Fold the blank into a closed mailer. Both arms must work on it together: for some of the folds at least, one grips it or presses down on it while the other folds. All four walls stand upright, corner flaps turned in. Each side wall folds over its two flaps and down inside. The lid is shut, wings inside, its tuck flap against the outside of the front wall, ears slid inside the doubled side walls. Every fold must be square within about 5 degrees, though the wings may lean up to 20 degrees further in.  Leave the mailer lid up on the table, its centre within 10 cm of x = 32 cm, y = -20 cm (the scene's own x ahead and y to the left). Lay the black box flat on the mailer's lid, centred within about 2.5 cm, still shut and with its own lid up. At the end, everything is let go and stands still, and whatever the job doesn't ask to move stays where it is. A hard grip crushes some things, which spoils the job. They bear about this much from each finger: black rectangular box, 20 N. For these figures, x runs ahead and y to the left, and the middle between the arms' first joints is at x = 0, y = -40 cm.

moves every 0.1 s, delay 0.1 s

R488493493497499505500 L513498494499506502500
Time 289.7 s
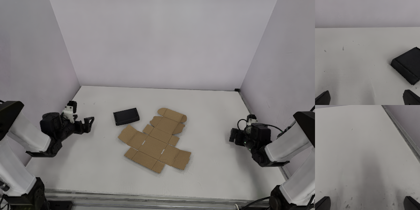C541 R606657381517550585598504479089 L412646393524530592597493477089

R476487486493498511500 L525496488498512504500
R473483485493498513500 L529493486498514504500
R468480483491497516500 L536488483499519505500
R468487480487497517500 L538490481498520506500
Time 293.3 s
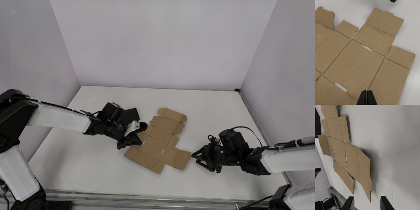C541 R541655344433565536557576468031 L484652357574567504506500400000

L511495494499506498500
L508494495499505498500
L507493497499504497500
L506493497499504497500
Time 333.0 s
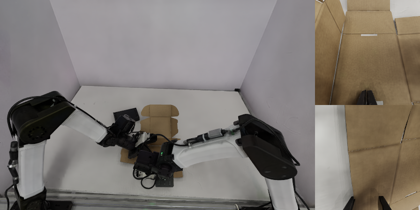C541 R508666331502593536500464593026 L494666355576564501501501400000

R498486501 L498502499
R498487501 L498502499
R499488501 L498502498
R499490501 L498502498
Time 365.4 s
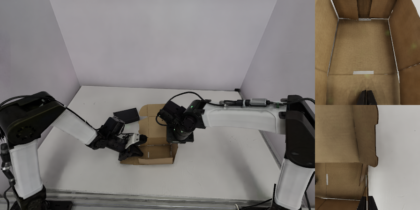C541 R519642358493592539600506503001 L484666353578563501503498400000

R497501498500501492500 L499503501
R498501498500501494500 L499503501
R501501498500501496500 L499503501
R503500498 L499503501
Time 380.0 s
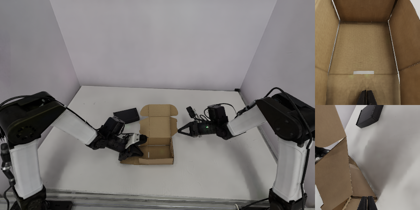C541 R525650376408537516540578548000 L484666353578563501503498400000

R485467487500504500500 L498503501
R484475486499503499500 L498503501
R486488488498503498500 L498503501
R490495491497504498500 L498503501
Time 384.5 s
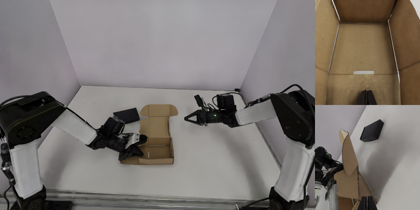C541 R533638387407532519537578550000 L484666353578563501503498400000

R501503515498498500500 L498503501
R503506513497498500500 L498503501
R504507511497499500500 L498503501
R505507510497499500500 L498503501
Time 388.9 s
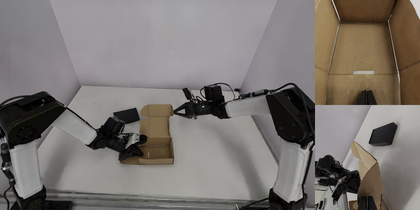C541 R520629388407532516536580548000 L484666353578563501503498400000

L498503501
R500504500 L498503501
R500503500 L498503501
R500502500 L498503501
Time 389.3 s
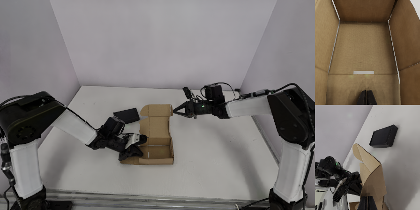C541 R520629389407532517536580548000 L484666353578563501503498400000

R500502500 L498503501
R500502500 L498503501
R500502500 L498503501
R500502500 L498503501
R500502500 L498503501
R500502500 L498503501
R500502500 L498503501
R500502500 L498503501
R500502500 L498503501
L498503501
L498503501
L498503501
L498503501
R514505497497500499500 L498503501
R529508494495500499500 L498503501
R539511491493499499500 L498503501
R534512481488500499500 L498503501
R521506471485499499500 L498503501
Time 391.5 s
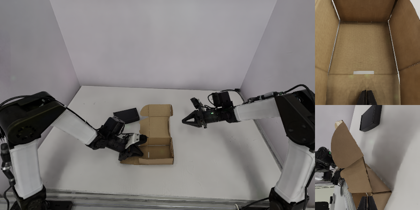C541 R530638378409540509541588525007 L484666353578563501503498400000

R502509456475500499523 L498503501
R501509457475500499500 L498503501
R492510460482500500500 L498503501
R484510465488500501500 L498503501
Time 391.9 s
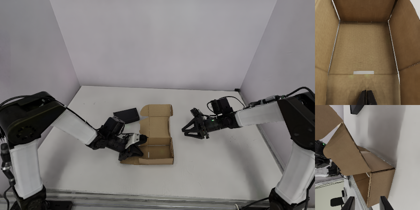C541 R530644366410544499544590504029 L484666353578563501503498400000

R479509472495500502500 L498503501
R484502486 L498503501
R487500495503502502500 L498503501
R490501499503503501500 L498503501
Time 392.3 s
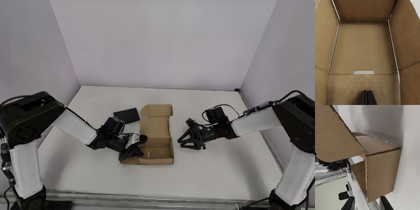C541 R524648357410543494543590499029 L484666353578563501503498400000

R490504496502503501500 L498503501
R490506494 L498503501
R492507495 L498503501
R494507497 L498503501
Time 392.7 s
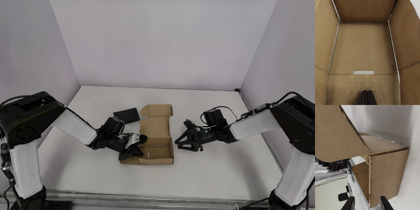C541 R522648355409542495542591500029 L484666353578563501503498400000

R494507497 L498503501
R495508497 L498503501
R495508497 L498503501
R497507498 L498503501
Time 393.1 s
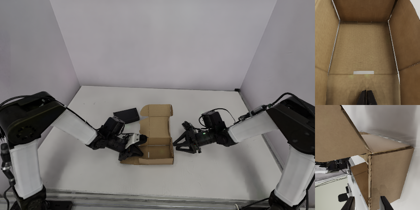C541 R520650354409542496542591500029 L484666353578563501503498400000

R499505500 L498503501
R500503500 L498503501
R500503500 L498503501
R500504500 L498503501
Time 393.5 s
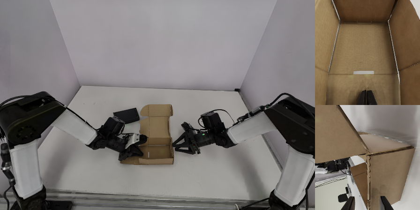C541 R519650354409542496542591500029 L484666353578563501503498400000

R501504500 L498503501
R501503500 L498503501
R500502500 L498503501
L498503501
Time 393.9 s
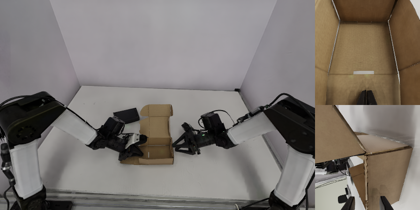C541 R519651354409542497542591499029 L484666353578563501503498400000

L498503501
L498503501
L498503501
R498503499 L498503501
R496506498 L498503501
R497509498 L498503501
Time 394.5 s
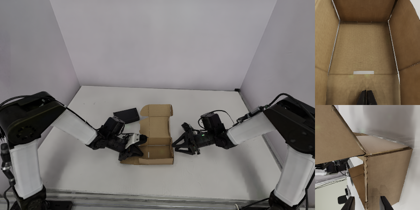C541 R519651354410543497543590499029 L484666353578563501503498400000

R498510499 L498503501
R499509501 L498503501
R499508502 L498503501
R499504502 L497490501
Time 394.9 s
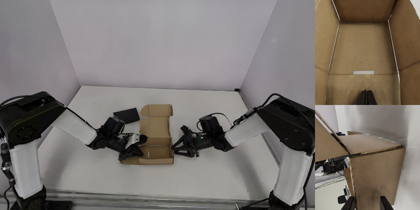C541 R518655353410543497543590499030 L484666353578563501503498400000

R500503501 L496477501
R501502501 L486470509502500501500
R501502500 L476465517502501501500
R501502500 L475461525505501499500
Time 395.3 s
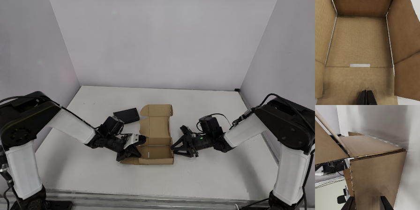C541 R518655354409542497542591500030 L478666352572569499505493400000

R501502500 L487463535507502495500
R501502500 L501466535509504492500
R501502500 L512469536510506490500
R501502500 L515473533510506489500
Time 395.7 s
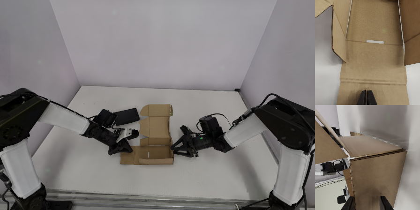C541 R518655354409542497542591500030 L471664359568573500508492401000

R501502500 L515476529509506488500
R501502500 L515475527509505488500
R501502500 L516472527510504487500
R501502500 L517470528510504487500
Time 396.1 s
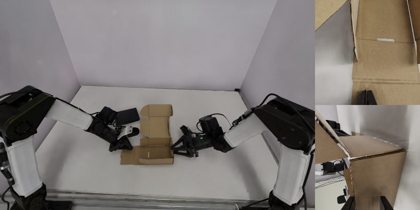C541 R518655354409542497542591500030 L471666362567574498507491401000

L516470528510504487500
L516471529510504487500
L515472527510504487500
L515471523510504487500
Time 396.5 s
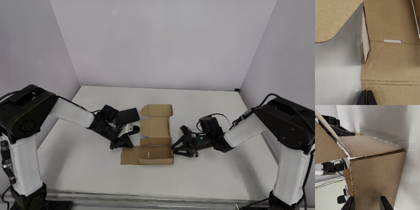C541 R518655354409542497542591500030 L471667365568573498506491401000

L515471521510503488500
L515471520510503488500
L515471519510503488500
L515471520510503488500
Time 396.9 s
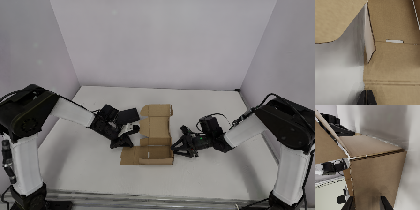C541 R518655354409542497542591500030 L471666365569573498506491401000

L514472518509503489500
L512476515509503490500
L509483510507502493500
L506489505505501496500
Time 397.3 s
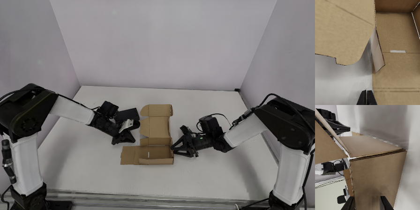C541 R518655354409542497542591500030 L474662369574567500503496400000

L503492503503500498500
L501494501
L500496500
L500497500
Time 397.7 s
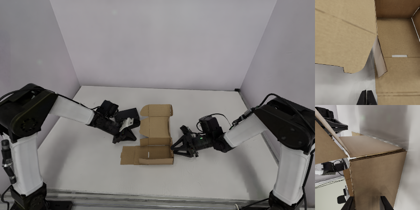C541 R518655354409542497542591500030 L475660370576565502503499400000

hold
L499502498
L499502498
L499502498
L499502498
L499502498
L499502498
L499502498
L499503498
L499503498
L499503498
L499503498
L506506499
L512509499
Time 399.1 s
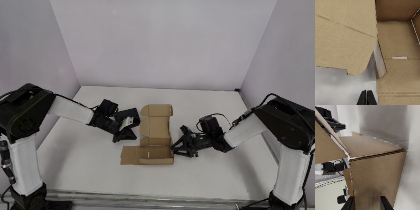C541 R518655354409542497542591500030 L475659371576565502503500400000

L518512500
L523514501500499500500
L518514497
L512512493
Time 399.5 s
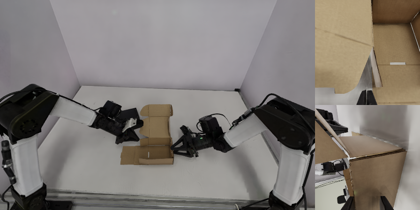C541 R518655354409542497542591500030 L480661368575566501503499400000

L509508488
L508508482
L507503488
L511497492503499498500
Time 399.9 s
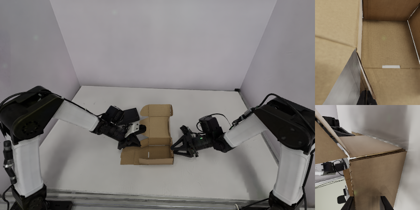C541 R518655354409542497542591500030 L482664362574567500503496400000

L513494497504499498500
L513496495503499498500
L511497496
L509498498
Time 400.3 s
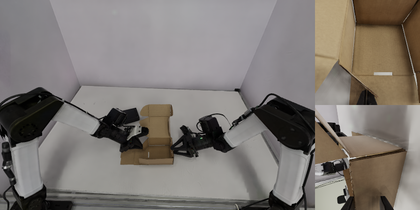C541 R518655354409542497542591500030 L485663360574567501504497400000

L509498501
L511498501503499499500
L512498500
L513498501
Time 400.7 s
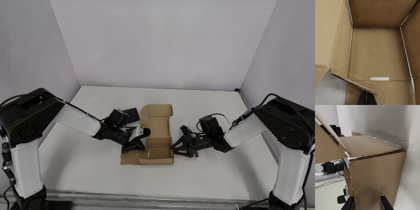C541 R518655354409542497542591500030 L487663359574567501504497400000

L511498503
L509498505502500498500
L507498506502500498500
L506497507503500498500
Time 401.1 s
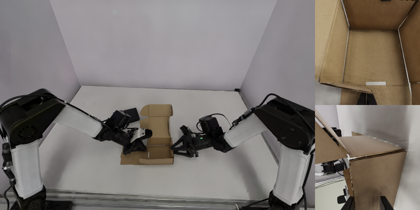C541 R518655354409542497542591500030 L488664358574567501504497400000

L506498507503500498500
L506498507503500498500
L506498506
L505499505
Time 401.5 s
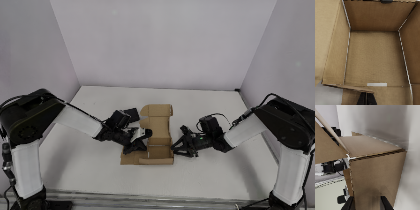C541 R518655354409542497542591500030 L488663359575566502504499400000

L504500504
L502503501
L500505499
L499505498
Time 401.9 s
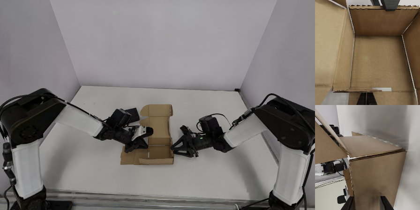C541 R518655354409542497542591500030 L490662360576565504505500400000

L499503498
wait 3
L485497495
L471493492
L469492490
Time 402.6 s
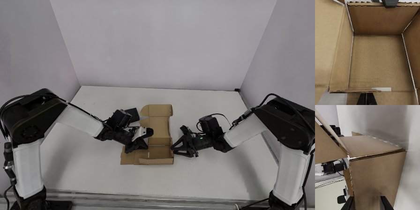C541 R518655354409542497542591500030 L488664359575566503504499400000

L464487483
L465484477
L468488472
L479491465
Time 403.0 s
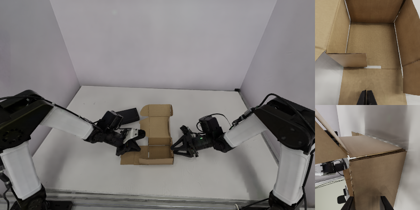C541 R518655354409542497542591500030 L478661354574567505506501400000

L491494459
L495497465
L500496463
L501495466
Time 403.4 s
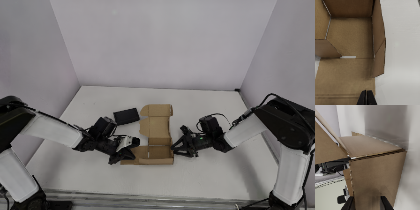C541 R518655354409542497542591500030 L477660343575567501502499400000

L499496474
L499496484
L498495500501496498500
L502501504500496499500
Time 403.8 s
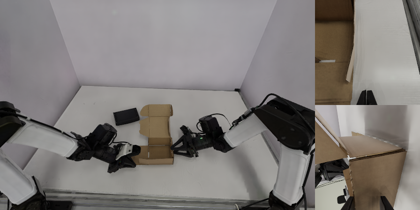C541 R518655354409542497542591500030 L478659336575566501502499400000

L508505503
L513509503
L517511504
L515503513
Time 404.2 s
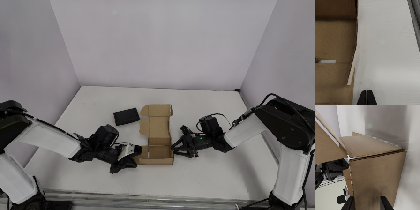C541 R518655354409542497542591500030 L480663336574568501503497400000

L511496522503499497500
L508493528503499497500
L506495529502499498500
L503496521
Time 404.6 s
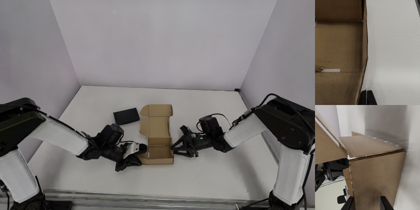C541 R518655354409542497542591500030 L484663343575566504505500400000

L504498515
L504500510
L505501511
L502500508
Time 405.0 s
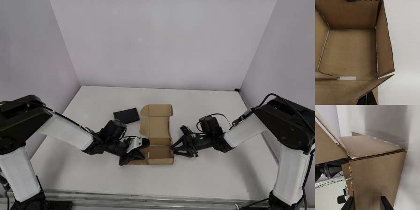C541 R518655354409542497542591500030 L487662347575566505505501400000

L501500505
L502500504
L504500504
L506500504
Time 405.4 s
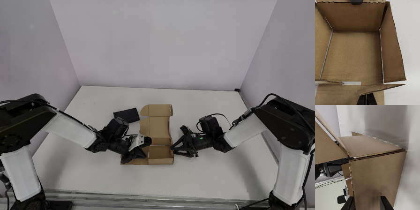C541 R518655354409542497542591500030 L488663349575566505505501400000

L506499503
L505500502
L502500500
hold
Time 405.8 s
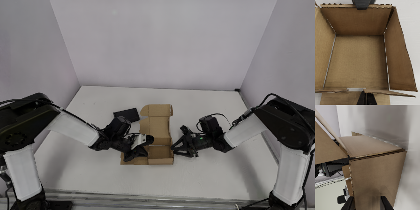C541 R518655354409542497542591500030 L490662350575565505505501400000

L499501498
L499501498
L499501498
hold
hold
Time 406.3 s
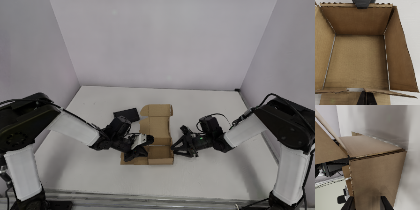C541 R518655354409542497542591500030 L490662350575566504505500400000

hold
hold
hold
hold
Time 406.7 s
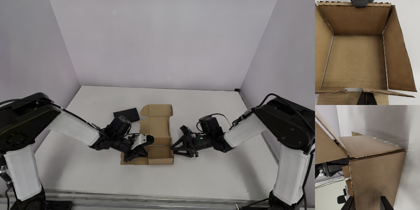C541 R518655354409542497542591500030 L490663350575566503505499400000

hold
hold
L489493504
L478487507
L467481509
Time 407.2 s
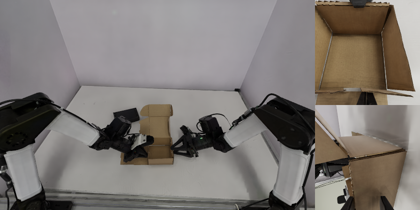C541 R518655354409542497542591500030 L489663349574567501504498400000

L461473512
L468476505496495498500
L476486496489491498500
L482496489482486498500
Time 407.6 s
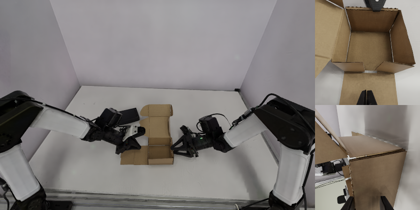C541 R518655354409542497542591500030 L481655355576564505509498400000

L482500488478482499500
L482496492477479498500
L483492496477478497500
L484491497477477496500
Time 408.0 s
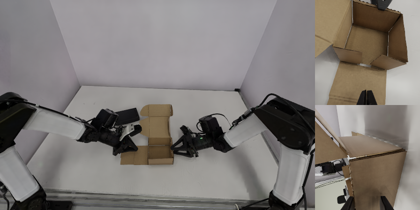C541 R518655354409542497542591500030 L478654353576564505524479405000

L484493496477477497500
L483494495477477497500
L484494496477477497500
L483495497477477497500
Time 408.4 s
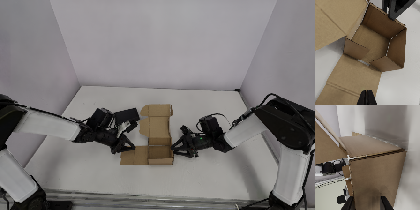C541 R518655354409542497542591500030 L476652352577563507540460418000

L483496497476477497500
L483496497476477497500
L483496496476477497500
L483495496477477498500
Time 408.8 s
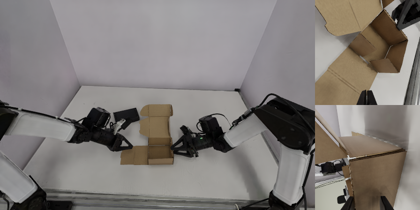C541 R518655354409542497542591500030 L473650353577563510554444437000

L483496495477477498500
L482497496477476498500
L481499497477476498500
L481500497476475499500
